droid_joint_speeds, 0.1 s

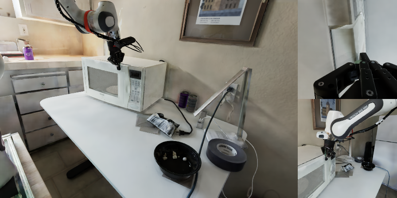R joints 35 14 -13 -111 -1 140 -78, 627 247 288, 26 4 -96, -95 -18 -26, 0. Camera 75 -511 461, 70 61 -37, 68 -73 8

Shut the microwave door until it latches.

[0.06, -0.45, -0.01, -0.62, -0.11, 0.18, 0.09, 1.00]
